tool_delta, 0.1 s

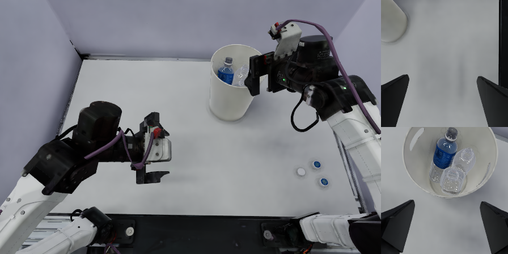R 207 485 420, -32 52 79, 93 0 38, 93. L -60 529 204, 84 51 17, 6 23 -97, 93. Camera 799, 1 88 47, 100 -1 0

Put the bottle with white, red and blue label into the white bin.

done
